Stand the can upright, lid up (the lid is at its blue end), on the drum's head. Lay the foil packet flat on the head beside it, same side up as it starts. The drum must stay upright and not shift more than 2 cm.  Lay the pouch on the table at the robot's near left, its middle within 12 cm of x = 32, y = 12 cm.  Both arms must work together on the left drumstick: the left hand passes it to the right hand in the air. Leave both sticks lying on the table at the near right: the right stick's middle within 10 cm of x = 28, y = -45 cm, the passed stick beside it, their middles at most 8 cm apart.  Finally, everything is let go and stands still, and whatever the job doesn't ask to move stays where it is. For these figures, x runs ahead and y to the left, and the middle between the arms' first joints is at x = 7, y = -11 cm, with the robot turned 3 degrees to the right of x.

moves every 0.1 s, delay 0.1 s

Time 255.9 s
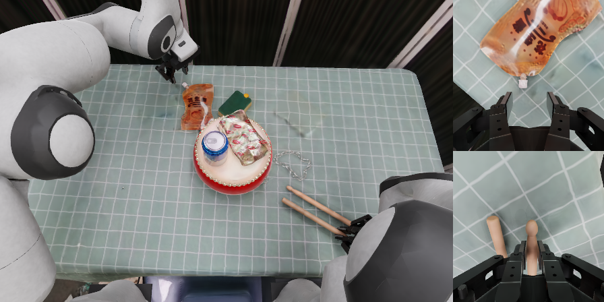C569 R583710267465592520447498415015e548552237 L460698394500600499429500429045e428590288

R499505505503500501490 L509498503
R499504504503499501490 L508498502
R499503504503499501490 L508498502
R499502503503499501490 L507498501
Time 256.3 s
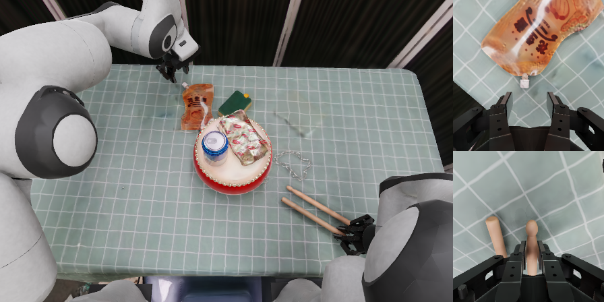C569 R582710267465591520446498416015e551552237 L461698395500600499429499430045e428591289

R499502503503499501490 L505499501
R499502503503500501490 L503499500
R499502503
R499501502
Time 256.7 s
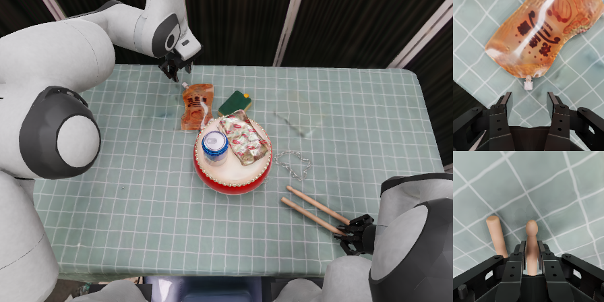C569 R582711267464591522447499415015e553552237 L463698395500600499428499431045e429591289

hold
hold
hold
hold
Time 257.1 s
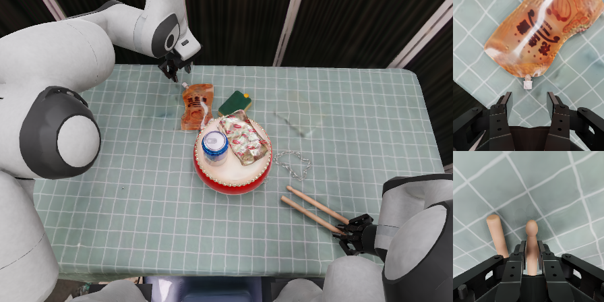C569 R582711268464590523447500415015e555552237 L462698395499600499428499431045e429591289

hold
R501499499499499499514 L501503500
R501499499499499499513 L501506501
R501499499499499499513 L501515502
R501499499499500499506 L501523503
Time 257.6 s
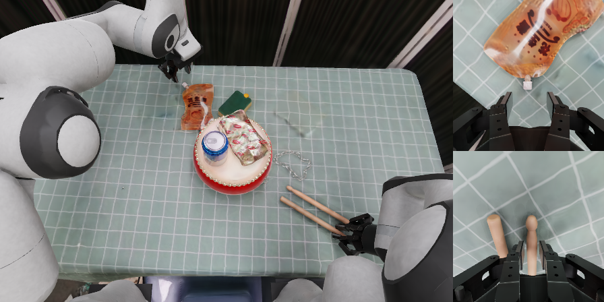C569 R582711268464590523447500415025e555552237 L462699395500600499428499431045e429592289

L501529504
L502533506
R500497498 L502529507
R500494498 L502523507
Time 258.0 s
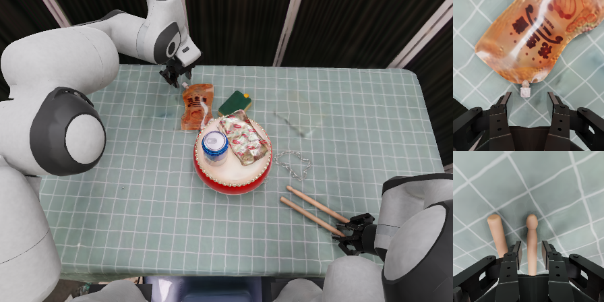C569 R582711268464590523447500415028e554552237 L462706394500600497428498430045e429595291

R500484498 L502514507503501500500
R498475498 L501507507503501501500
R499463497 L501502506503501501500
R503455493498501498500e332582553 L500500506503501501500
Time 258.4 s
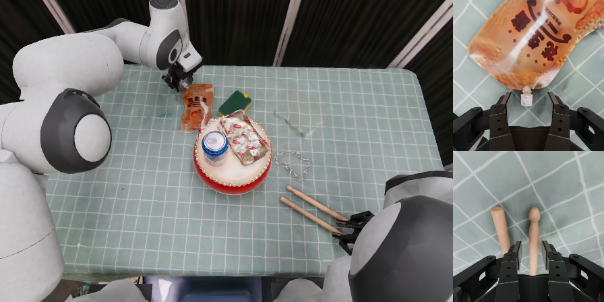C569 R581707270461589525448501415028e544554239 L463712394501600497428498431045e429599293

R508455488496501495540e337604554 L500499506503501501500
R511456484494502494540e363607543 L499500505503501501500
R511465484494503493540 L499500505
R508475487495503495540 L499500505
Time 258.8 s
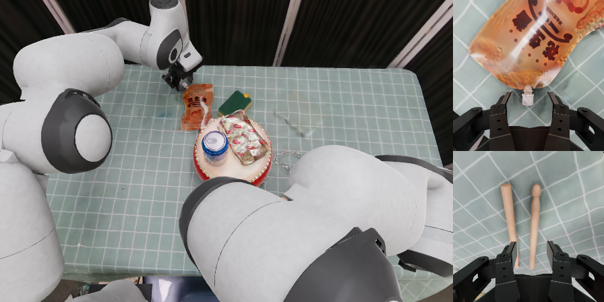C569 R581695271461589524449501414046e508572250 L463711395501600497428499431045e430599293

R503487489497503498533e473532503 L500501503502500501460
R498494492499503501521e492508498 L500501502501500501460
R493498494500503503509 L500501500501500501460
R491498496500503505500 L500501500501500500470
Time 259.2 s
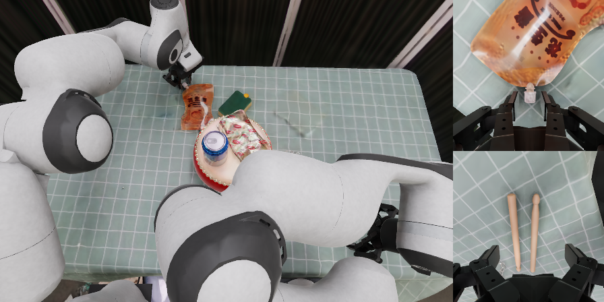C569 R584691269467592521449502414085e495587254 L463711396500600499427500431023e430599293

R492498497500503504500e503492495 L500500500500499500484
R495498496500503503500e503492495 L499501499500499500485
R497498496500502502500 L499501499500499500485
R496498497 L499501499500499500485
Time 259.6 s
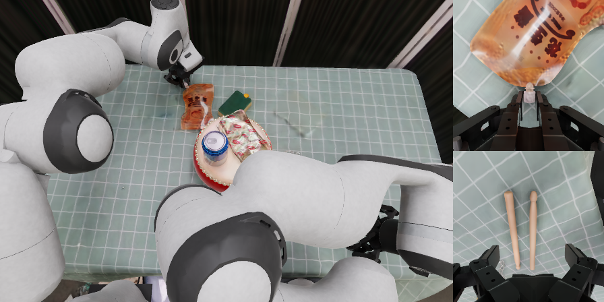C569 R583691268466591523448501415085e495587254 L463711396500600500427500432015e430599293

R496499498
R497499499e503493496
Re503493496
Re503493496
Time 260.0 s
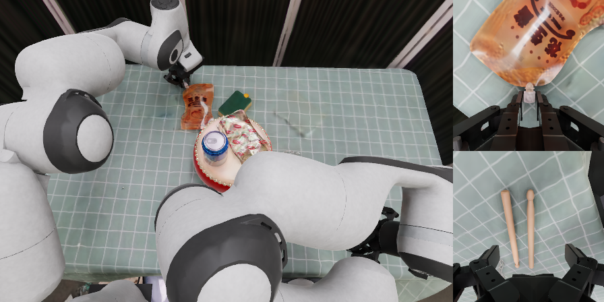C569 R582690268464591523447500415085e495587254 L463711396500600500427500431015e430599293

Re502495497 L499497499
Re502496497 L499494500
L495485499
L491476499
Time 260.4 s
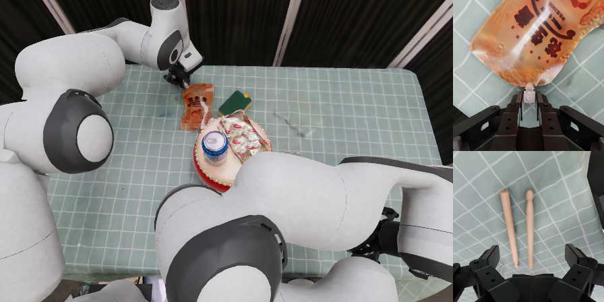C569 R582690267464591522447500415085e495587254 L463711396500600500428500431015e430598293

Re501499501 L485468495
Re501500502 L483464491
L483464486
L485469482
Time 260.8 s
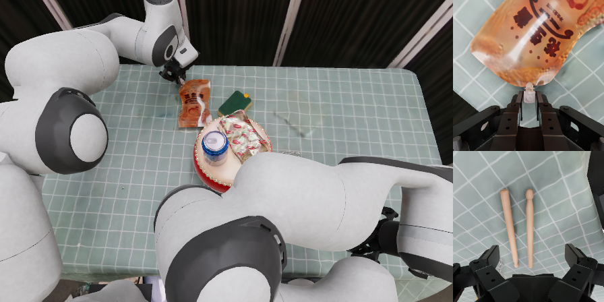C569 R582690268464591522447500415085e495587253 L459707397499600502429501430015e429596291

L489474480497502499490
L492478480497503499490
L495481482497503498490
L497482483497503498490
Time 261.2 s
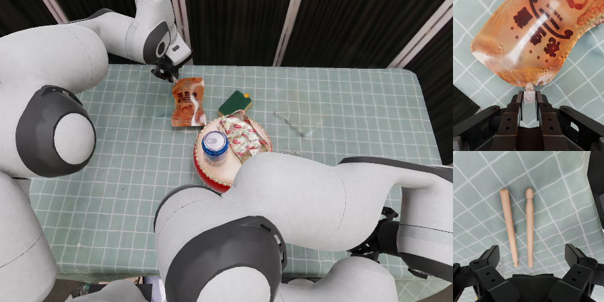C569 R582690268464591522447500415085e495587253 L454702395498600502430500429015e427591289

L499483485498503497490
L499483486498503497490
Re498509507 L499483486498503497490
R502500501e497510508 L500484487498503497490
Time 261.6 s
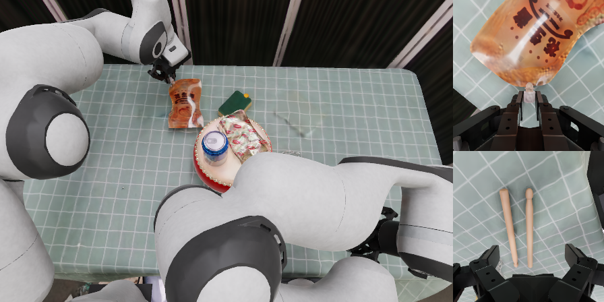C569 R582690268464591522447500415085e494587253 L452701393497600501430499429015e426589287

R503500501 L502485489498503497490
R504500501 L504486490499503496490
R504500500 L505487491499503496490
R503500500 L505488492499503496490
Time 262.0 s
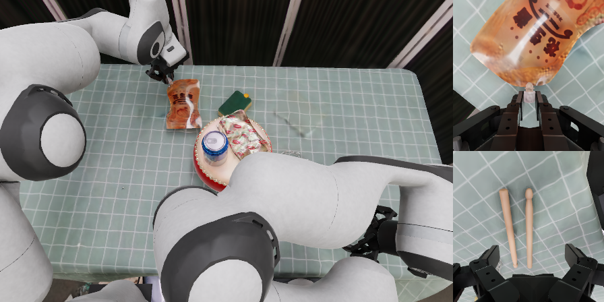C569 R582691268464591522448500415085e493589254 L451700392497600501429498429015e425587287

L505488492498503497490
L504488493498502497490
L502491495
L501495495
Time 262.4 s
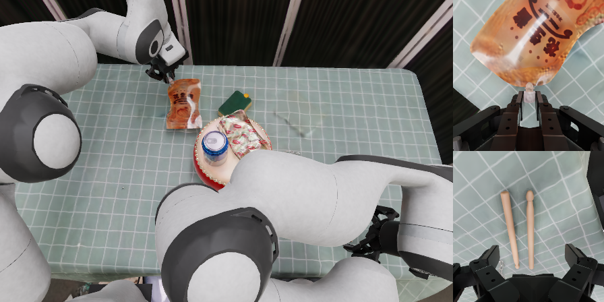C569 R583690268465591522446500416085e494590255 L452698391500600501428500431015e425586285

L500499497
L500502498
L500503500
L500502501
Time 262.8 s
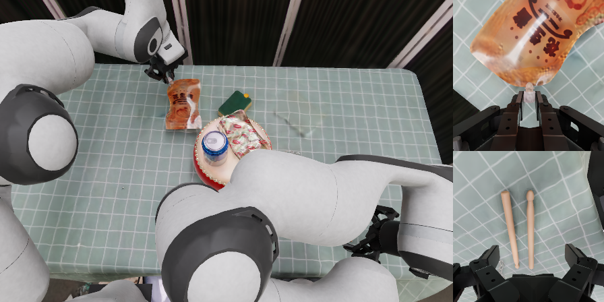C569 R583690268465591522447500415085e494590256 L452696390500600499428500431015e424585285

L500502502
L501502503
L501502503
L501502503
L501502503
L501502503
L498501500
L496500498
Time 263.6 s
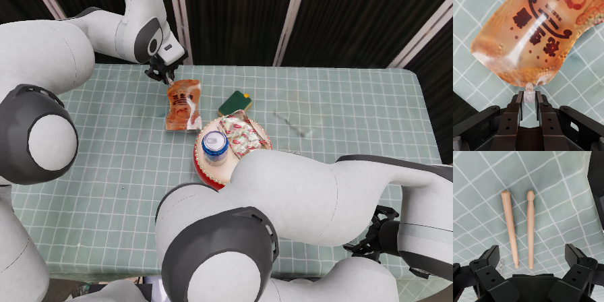C569 R583690268465591522447500415085e494590256 L452697389500600499428499431015e424585285

L489497490
L483495482
L476493471
L472489463
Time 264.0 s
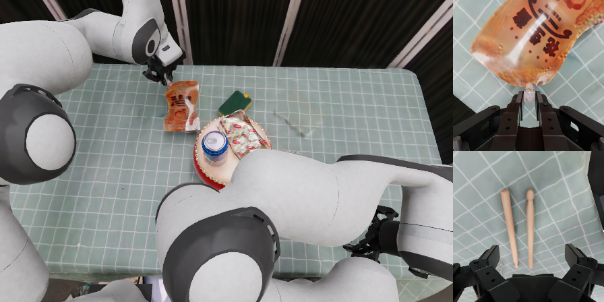C569 R582691268464591522447500415085e494589255 L450697388500600498428499431015e423584284

L471487457
L471486453
L474487449
L476489448
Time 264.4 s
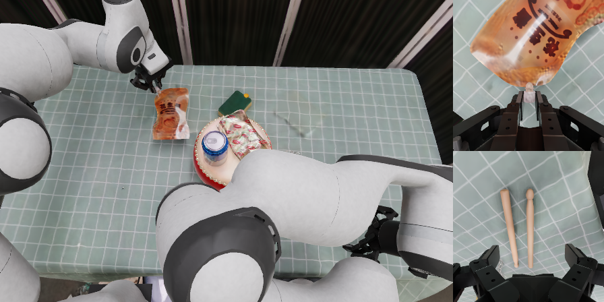C569 R582691268464591522447500415085e494589255 L441696379501600497428499431015e420577278

L479492446
L481494446
L482495446
L482496446
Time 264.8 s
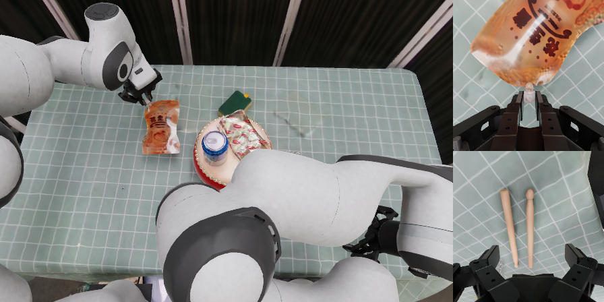C569 R582691268464591522447500415085e494589255 L435695366501600497428499431015e419569269

L483496446503500501490
L483496446503500501490
L484496445503500501490
L485496445503501501490
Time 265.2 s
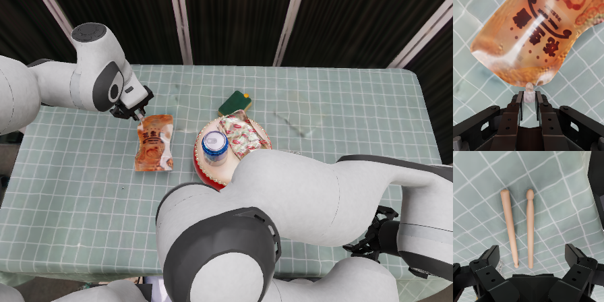C569 R582691268464591522447500415085e494589255 L431696353501600497428499431015e419563261

L485497445503501502490
L485497446503500502490
L485498446503500502490
L485498446503500502490
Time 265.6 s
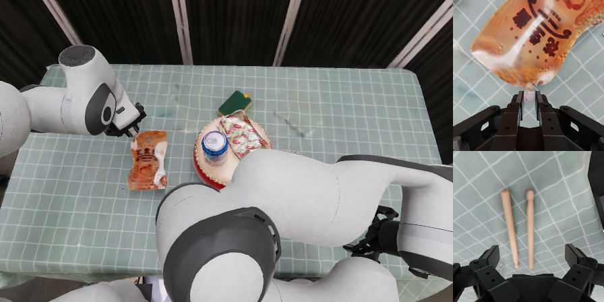C569 R582691268464591522447500415085e494589255 L428697339502600497428499431015e421558253

L484499446503500502490
L484500447503500502490
L484501447503500502490
L484502448503500502490
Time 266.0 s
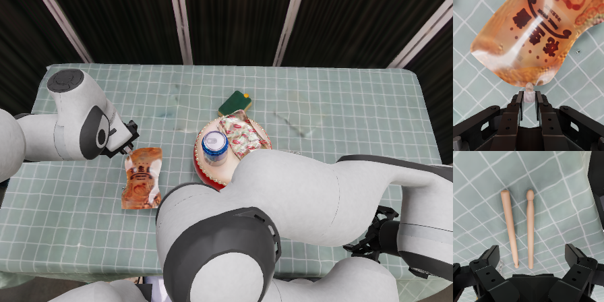C569 R582691268464591522447500415085e494589255 L424699326502600497428500431015e424555245

L485505450503500503490
L484508452503500503490
L486515460503500503490
L487520466503500502490
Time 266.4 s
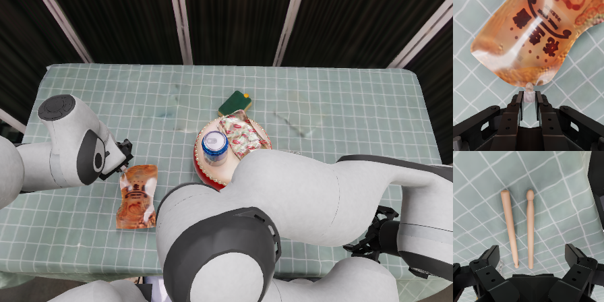C569 R582691268464591522447500415085e494589255 L422702313502600497427500431015e426553239

L490522477502500502490
L491523485
L494520493
L497518497
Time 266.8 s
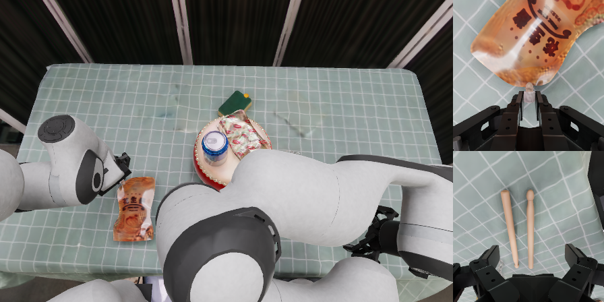C569 R582691268464591522447500415085e494589255 L419707306500600498427499432015e425553240

L498513499
L499509500
L498506501
L498504501
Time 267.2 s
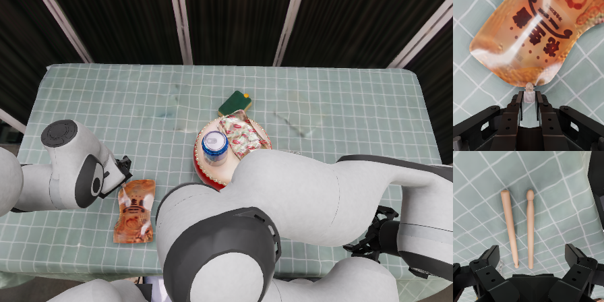C569 R582691268464591522447500415085e494589255 L419710305501600498427499432015e423554243

L498504501
L498504501
L499504501502499500525
L500503500501499500525
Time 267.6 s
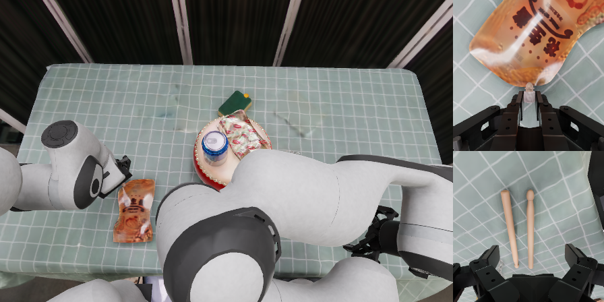C569 R582691268464591522447500415085e494589255 L419710305500600499427499432015e422554244

L501502499501499500525
L501501499500500500516
L501500498500500500506
L501499498
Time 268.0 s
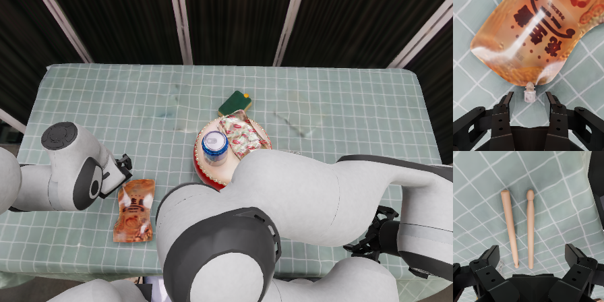C569 R582691268464591522447500415085e494589255 L418711306500600500428500431040e422555245

L501499498
L501499498
L501499498
L501499498
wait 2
L499495500
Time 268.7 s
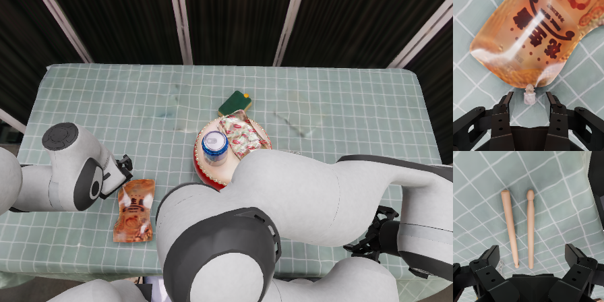C569 R583691268464591522447500415085e494589255 L419711305500600499428500431041e422555245

L499492500
L499483500
L500473500
L499461498
L498451497
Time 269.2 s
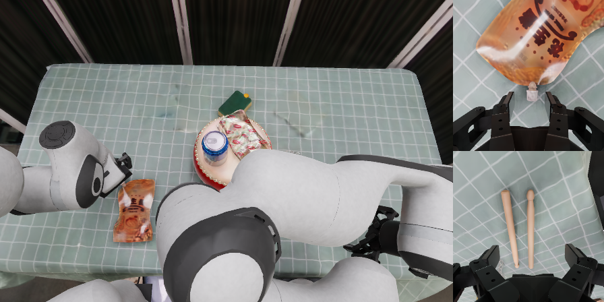C569 R583691268464591522447500415085e494589255 L419709306502600500429501429041e424554242

L498448496500503502540
L499449495500503502540
L500460494500502501540
L500471493500502500533
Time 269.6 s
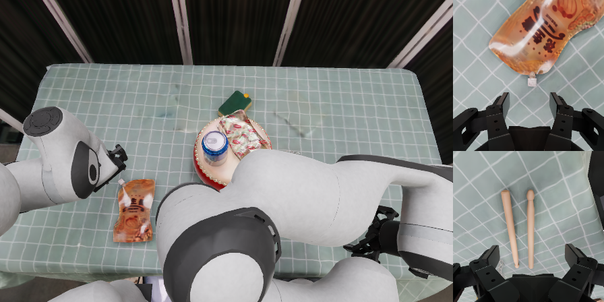C569 R583691268464591522447500415085e494589255 L419696307500600500429500430059e432551229

L500484493499502500521
L500493493499502499509
L501497494
L501498495
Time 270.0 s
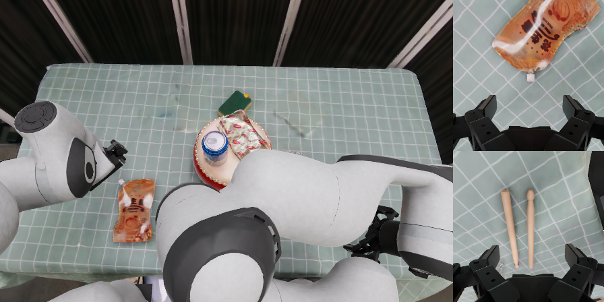C569 R582691268464591522447500415085e494589255 L418691307499600501429500430085e436550221

L501498496
L501497497
L501497497
L500497498
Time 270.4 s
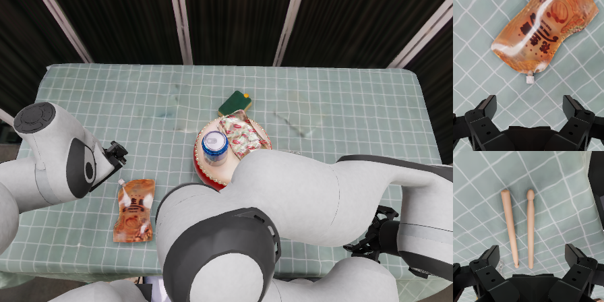C569 R582691268464591522447500415085e494589255 L419691306500600500428500431085e436550221

L500497499
L500497500
hold
hold
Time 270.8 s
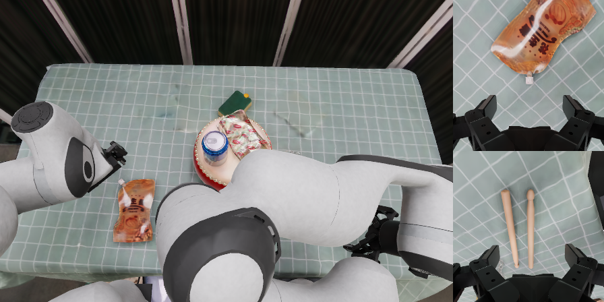C569 R582691268464591522447500415085e494589255 L419690305500600500427500431085e436550220

hold
hold
hold
hold
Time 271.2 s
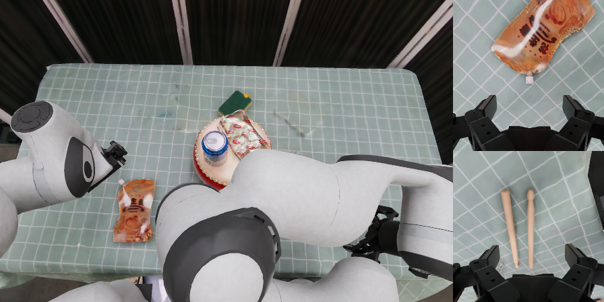C569 R582691268464591522447500415085e494589255 L419690305500600500427500431085e437550220

hold
hold
hold
hold
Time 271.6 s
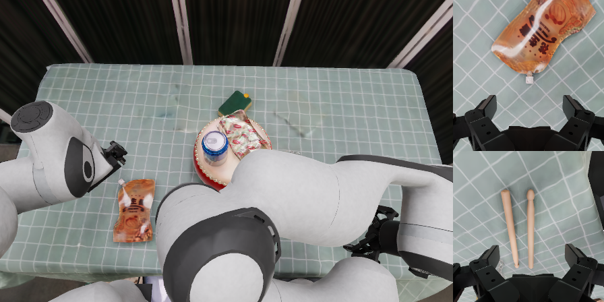C569 R582691268464591522447500415085e494589255 L419690305500600500427500431085e437550220

hold
hold
hold
hold
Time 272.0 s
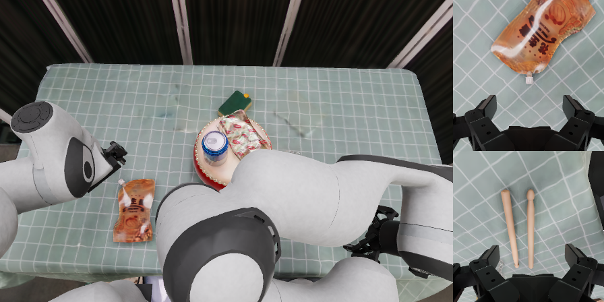C569 R582691268464591522447500415085e494589255 L419690305500600500427500431085e437550220

done
